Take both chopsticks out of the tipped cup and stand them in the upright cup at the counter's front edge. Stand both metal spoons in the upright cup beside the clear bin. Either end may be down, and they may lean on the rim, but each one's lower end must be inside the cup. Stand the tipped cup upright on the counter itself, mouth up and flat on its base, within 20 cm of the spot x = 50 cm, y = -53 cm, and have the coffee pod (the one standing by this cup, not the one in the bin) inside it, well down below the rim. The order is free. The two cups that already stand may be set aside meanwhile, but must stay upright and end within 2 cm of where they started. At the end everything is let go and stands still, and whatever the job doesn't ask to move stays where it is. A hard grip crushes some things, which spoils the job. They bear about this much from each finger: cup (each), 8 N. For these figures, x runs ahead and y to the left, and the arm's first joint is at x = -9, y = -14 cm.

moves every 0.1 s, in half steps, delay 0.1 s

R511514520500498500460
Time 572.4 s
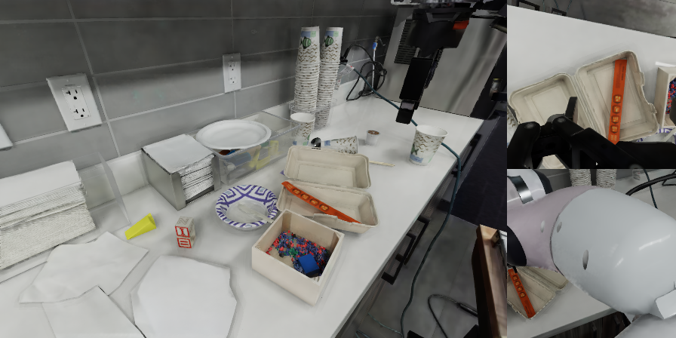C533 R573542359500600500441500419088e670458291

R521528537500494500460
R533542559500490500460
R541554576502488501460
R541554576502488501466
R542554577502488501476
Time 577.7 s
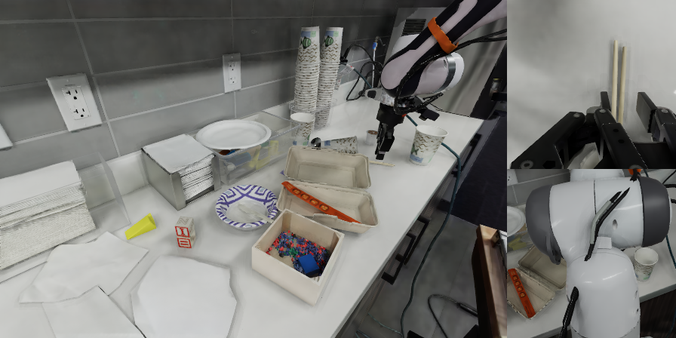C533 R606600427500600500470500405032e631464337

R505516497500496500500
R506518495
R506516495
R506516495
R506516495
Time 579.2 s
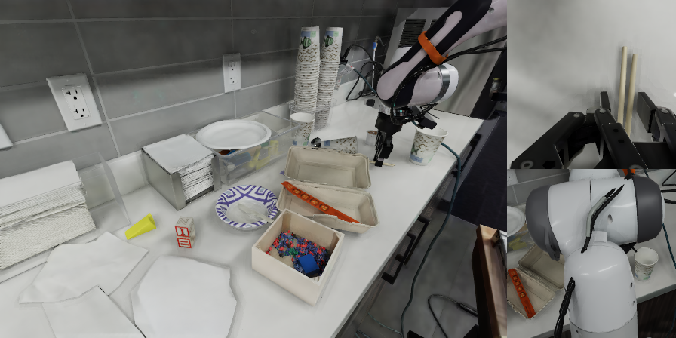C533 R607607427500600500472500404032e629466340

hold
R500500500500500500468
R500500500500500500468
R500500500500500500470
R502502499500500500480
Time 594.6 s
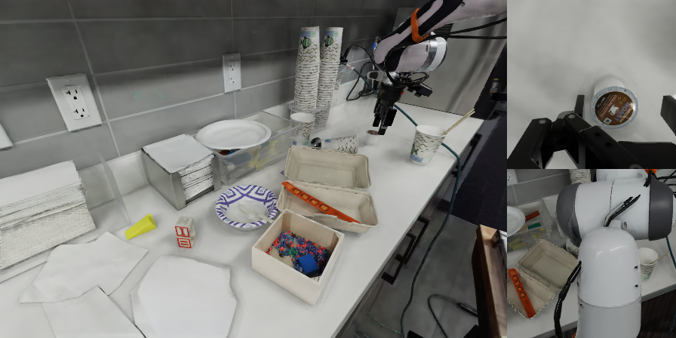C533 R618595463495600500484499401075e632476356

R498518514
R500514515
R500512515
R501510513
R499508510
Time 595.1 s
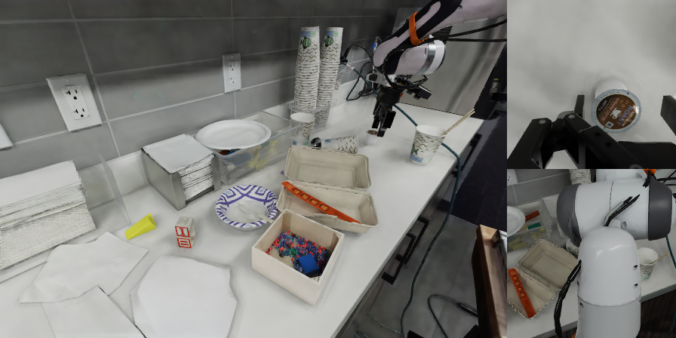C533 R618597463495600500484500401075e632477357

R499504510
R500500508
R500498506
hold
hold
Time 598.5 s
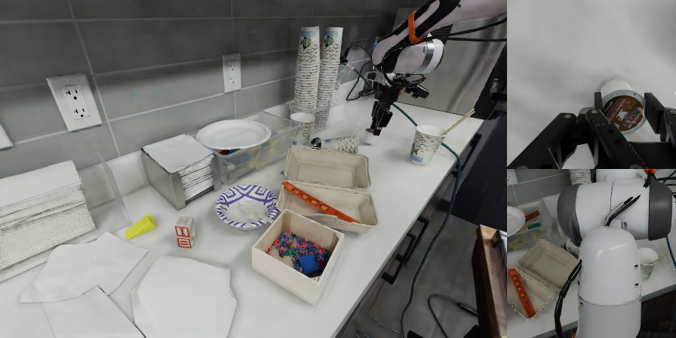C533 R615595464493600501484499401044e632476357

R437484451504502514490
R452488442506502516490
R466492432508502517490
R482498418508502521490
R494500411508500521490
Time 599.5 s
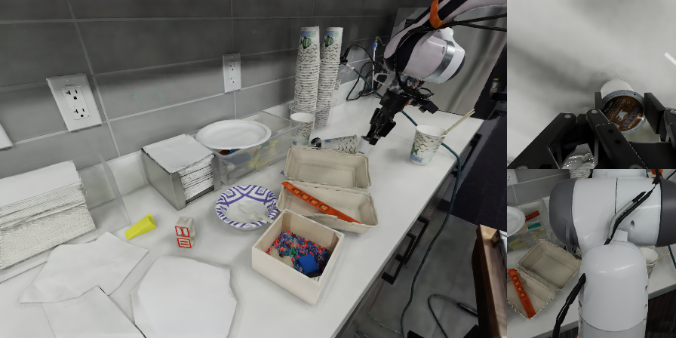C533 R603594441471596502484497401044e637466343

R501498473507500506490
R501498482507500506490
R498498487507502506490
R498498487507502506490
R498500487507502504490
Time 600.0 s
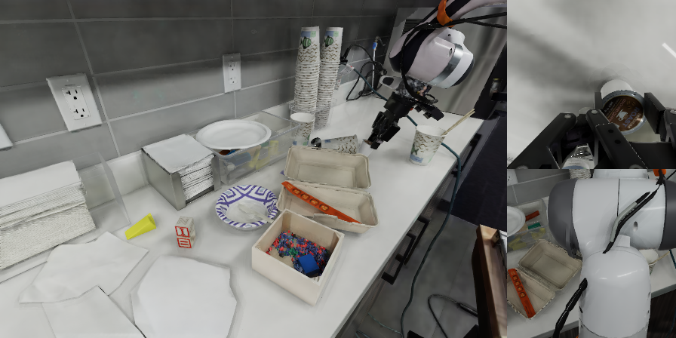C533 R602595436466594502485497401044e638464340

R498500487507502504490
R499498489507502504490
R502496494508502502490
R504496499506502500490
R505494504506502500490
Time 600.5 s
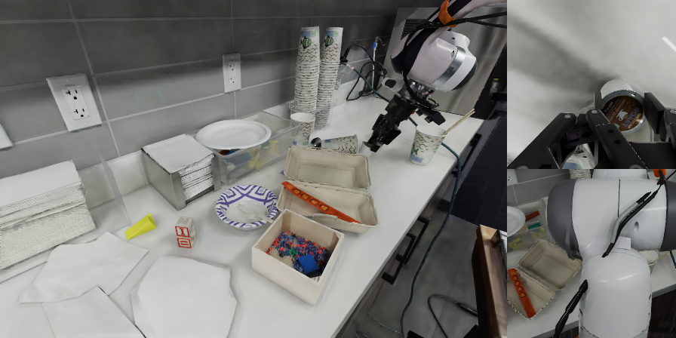C533 R600596433463593503484497401044e639463339

R505494506506502500490
R505496506506502500490
R505496506506502500490
R503496503
R502496501
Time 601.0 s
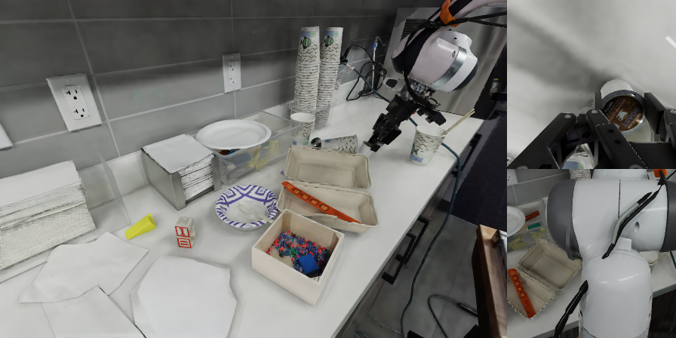C533 R601595433463593505484499401044e639463339

hold
hold
hold
hold
hold
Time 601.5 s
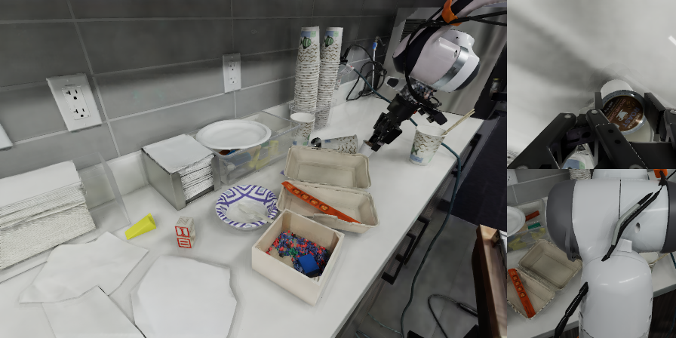C533 R601595433463593506484500401044e639462338

R491504504501500504490
R482504505502500509490
R469506508502500513490
R462510510502500515490
R459512511501498513490
R463516514500498508490
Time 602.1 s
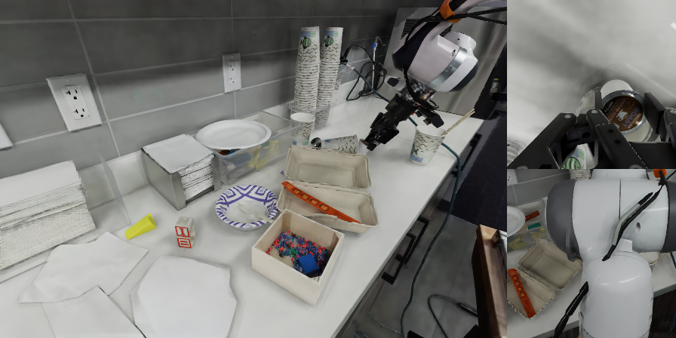C533 R597594433457590508483500401044e639462338

R472516517
R474514519
R475514522
R475514522
R476514520
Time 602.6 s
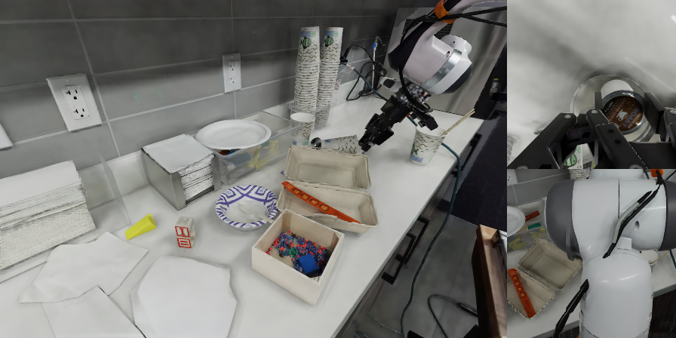C533 R592594433453588507484500401044e638463339

R476514520
R474514519
R476514520
R480514517
R485514516
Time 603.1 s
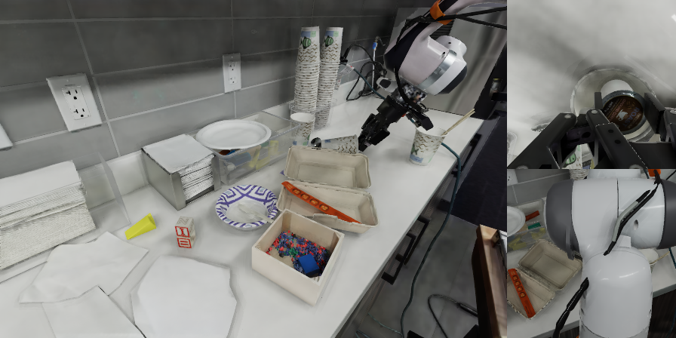C533 R590595434453588507485501401044e638464340

R487512517
R487512515
R487512515
R490512514
R493510510
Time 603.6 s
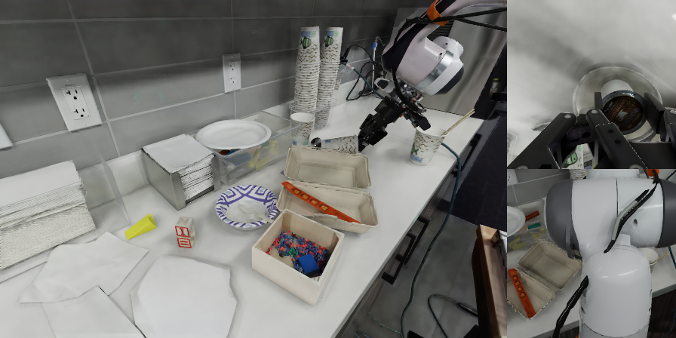C533 R589595434453588507485500401044e637464341

R498506508
R503500503
R506498502
R505498497
R503498497
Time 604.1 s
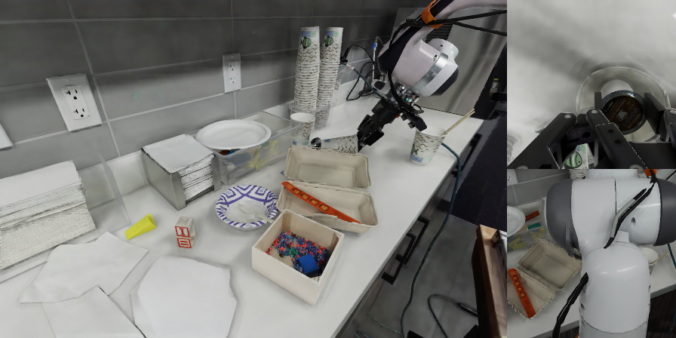C533 R588597436453588507484500401044e636465343

R501498496
R499498496
R499498496
R499498496
R499498496
R501498496
R501498496
R501498496
R501498496
R501498496
R501498496
R501498496
R501498496
R503498497500500500514
R503498497500500500506
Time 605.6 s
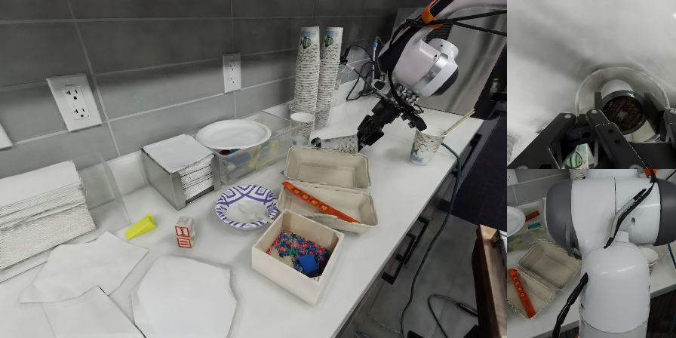C533 R588597436454588507484500401044e636465343

R506494495500500500506
R507492496
R516482494
R523474494
R526456495499500498500
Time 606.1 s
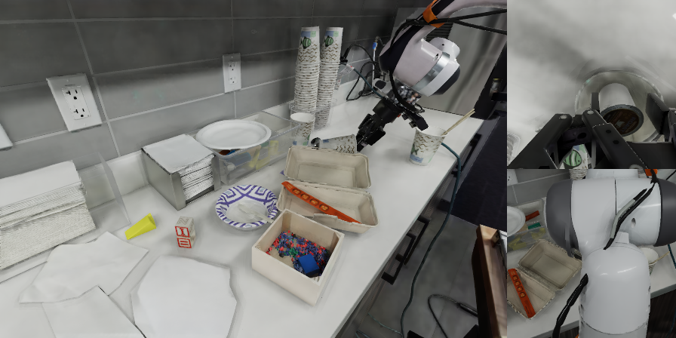C533 R589596436454588507484500401050e637465342

R528440496495500496500
R515430500488500492500
R500424506480500490500
R469442520471500485500
R444462536465500484500
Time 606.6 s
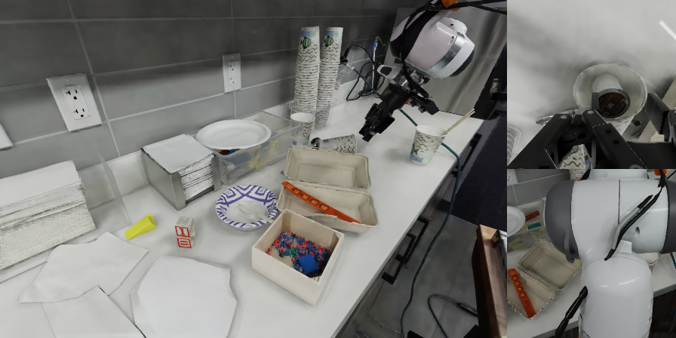C533 R592585434457590500486493401050e639462337

R429494544465500484500
R427520550468500487500
R433540552474500488500
R444544549477500491500
R459536542485500494500
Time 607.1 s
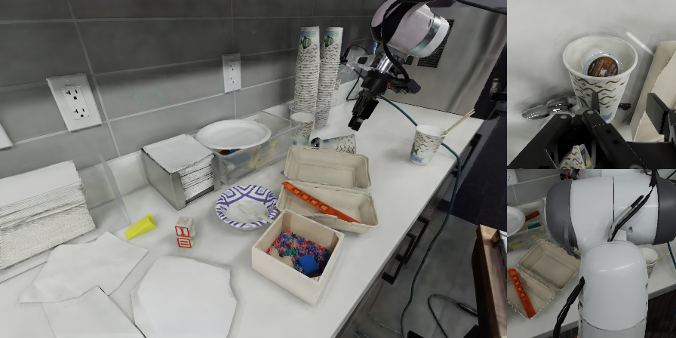C533 R583580436464592483485476404050e635466344

R464528538488500497500
R468520532490500497500
R469518529490498497500
R469518527490498497500
R468520526492500498500
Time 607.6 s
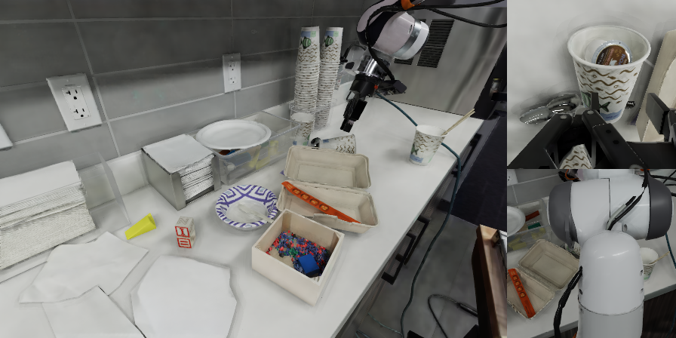C533 R578583439467591475485469406050e631472352

R468520526492500498500
R470520525492500498500
R475518522
R479518521
R482516518
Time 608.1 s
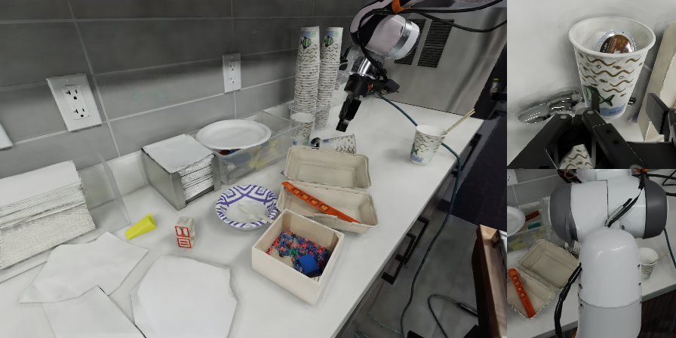C533 R575584441468590470485464408050e629476355

R485516516
R485514515
R486514513
R487512511
R490510507
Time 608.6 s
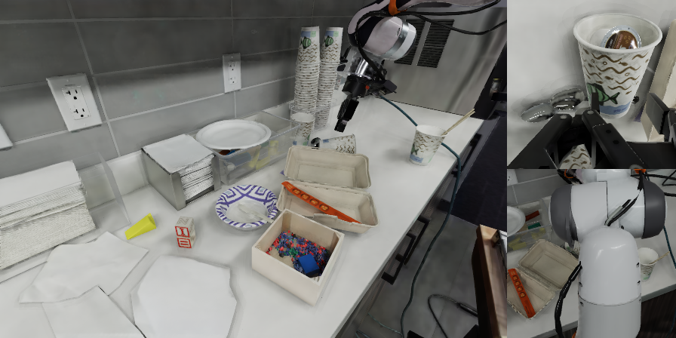C533 R574585442469590470485464408050e629477357

R494506505
hold
hold
R502496499
R502496499
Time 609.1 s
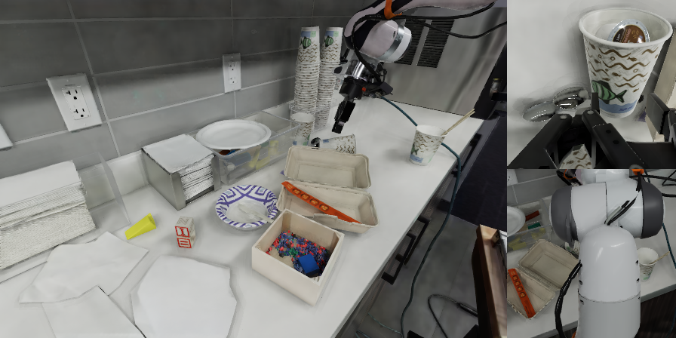C533 R572587443469590470485464408050e628479358

R503496497
R503496497
R503496497
R501496496
R501498496
R501498496
R501498496
R501498496
R501498496
R501498496
R503500497
R503500497
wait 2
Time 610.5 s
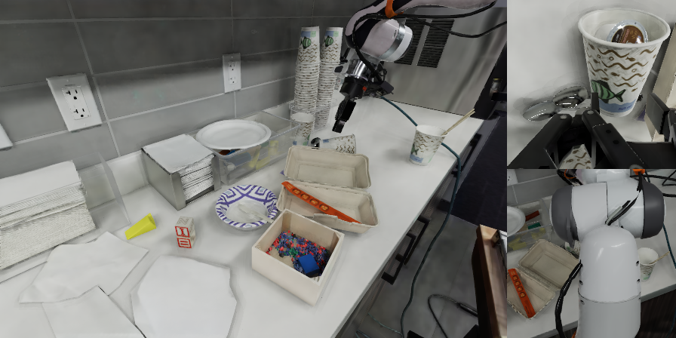C533 R573586443468590470485464408050e628479358

hold
hold
hold
hold
R494506500502498501528
R488512499502496501528
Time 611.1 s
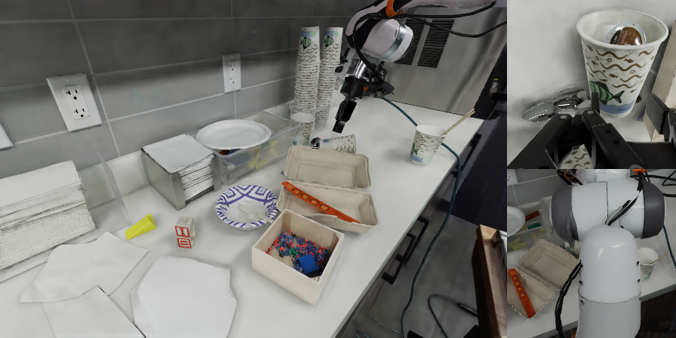C533 R573586443469590469485463408051e628479358

R478522496502494499525
R472530496502492499516
R470542497502492499507
R471552500502494501500
R475564499
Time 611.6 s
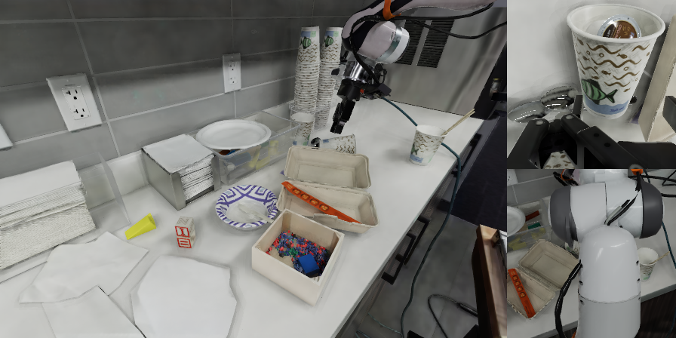C533 R570588440470590468487462408078e627479358

R482572499
R484570497
R486564498
R492550500
R497540503
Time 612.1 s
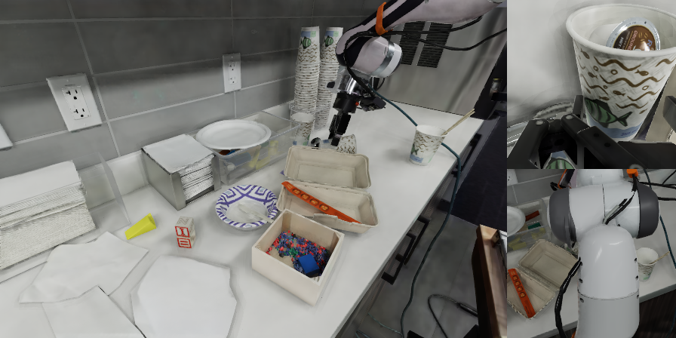C533 R568598437471590467488462408078e626481360

R519526507
R537518511505498504500
R557510512
R571504512
R574494511505498497500
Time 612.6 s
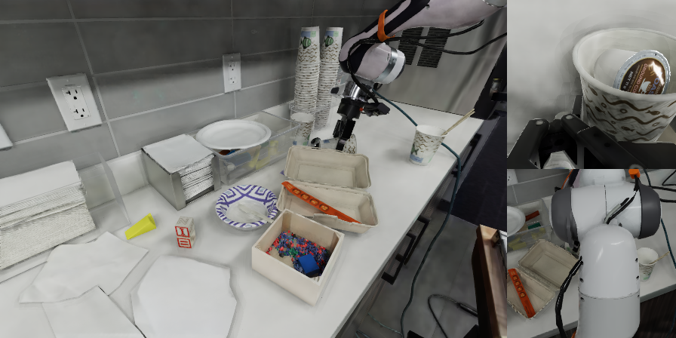C533 R574601437472590467489462408078e627481360

R571488508507494491500
R555480505506486479500
R539472503506480471500
R526468503507478460500
R516466509508478457500
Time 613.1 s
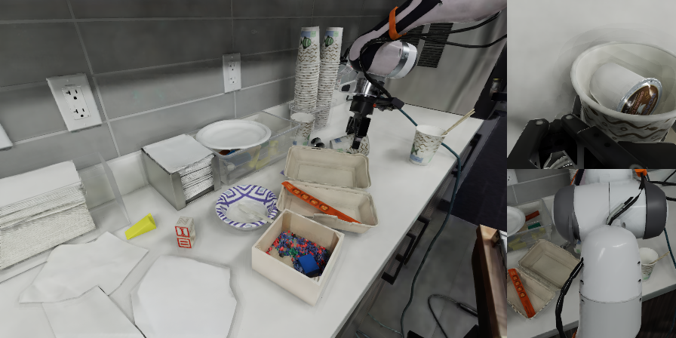C533 R586600438480593468491465407078e629479359

R512468516511478453500
R510472522516480453500
R513476527518480453500
R513478527520480454500
R513478529522480454500
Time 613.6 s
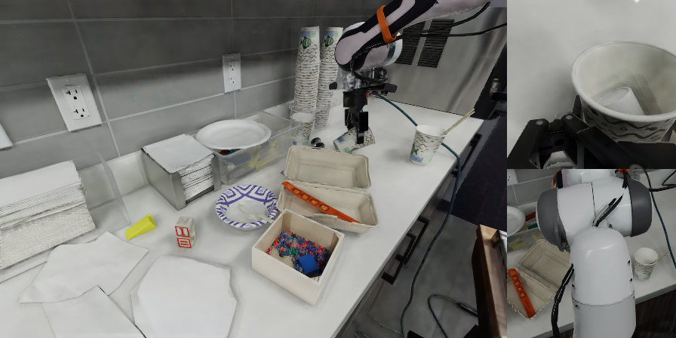C533 R590594438515596476498476403078e622478354

R512478531522480454500
R510478532523480455500
R507478535523480455500
R506478537525478457500
R504480538525478457500
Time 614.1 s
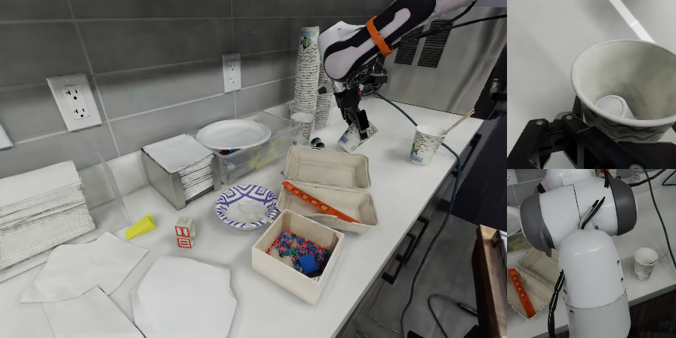C533 R593589442544590494508489401078e616478350

R502484536524480461500
R504488530520482466500
R502496523515490477500
R499500516508496486500
R501502513504500493500
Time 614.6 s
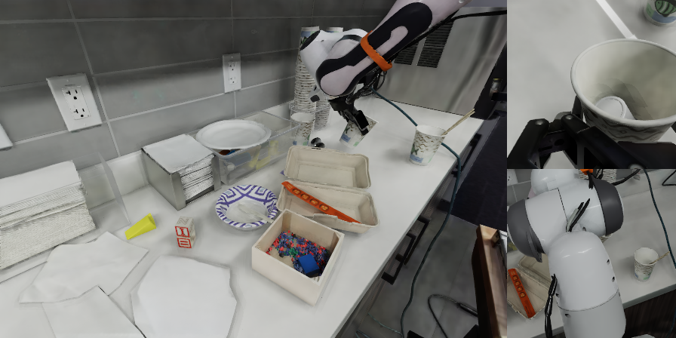C533 R594585446560580510520498402078e611479348

R499502510504502495500
R497502510
R495502509
R493502509
R493502509
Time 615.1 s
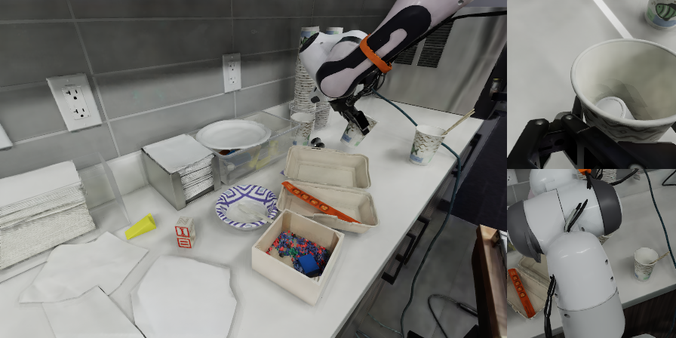C533 R595585446562578511520499402078e610479348

R494500507
R496500505
hold
hold
hold
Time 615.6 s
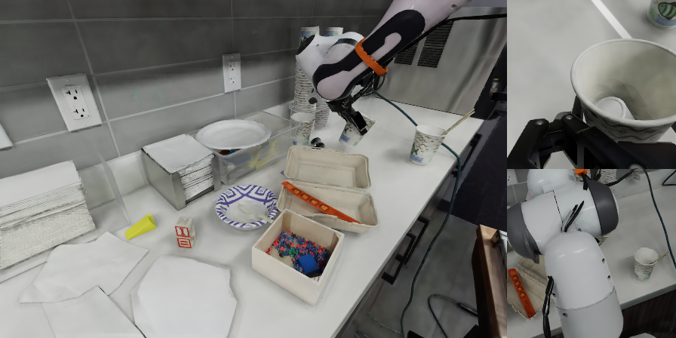C533 R594586447563577512519500402078e609481348

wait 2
R513500520503490497500
R523500542507482491500
R534502568510474486500
R541508582511466484500
R538512578508468486500
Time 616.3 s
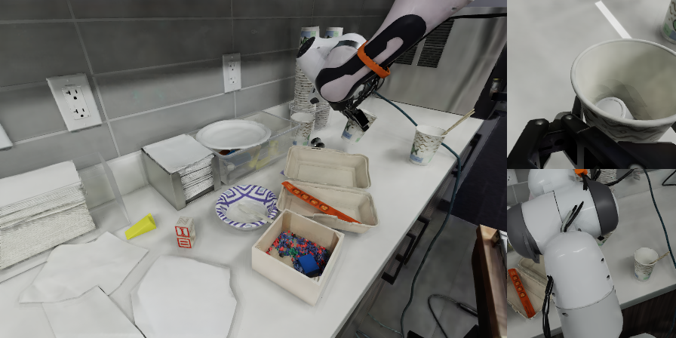C533 R597584454566572520526503403078e609482349

R538512578506466485500
R537512579507464483500
R535510575506466485500
R537512575506464485500
R537512579506464485500
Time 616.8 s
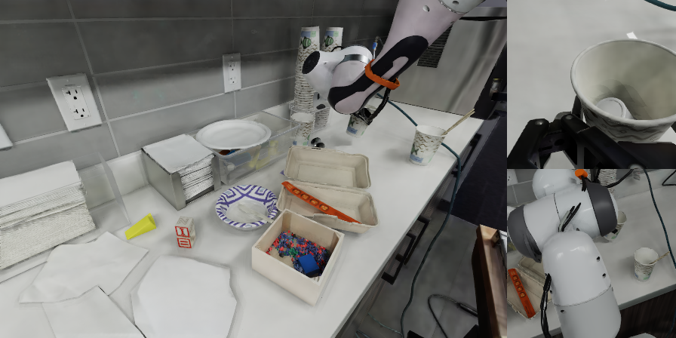C533 R605584469569562538544506410078e608485352

R535512573506466487500
R537512575506466485500
R538512578506464485500
R534512570506466487500
R531518565505470489500
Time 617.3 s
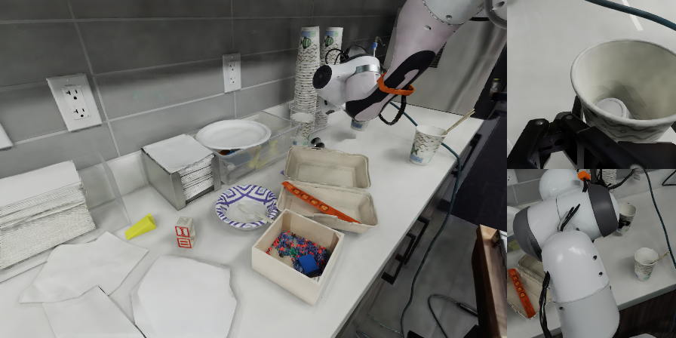C533 R611583483567551554560505420078e608488354

R528520556505472491500
R521522550507476491500
R514520537504482495500
R506528529502486499500
R500532523500488500500
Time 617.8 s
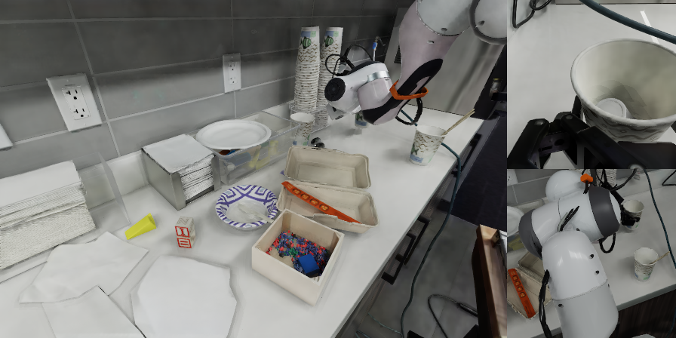C533 R618584494562542566572502431078e608491358

R499534518499490502500
R500528515499492502500
R499528512499494504500
R498528508499494504500
R496530507498496506500
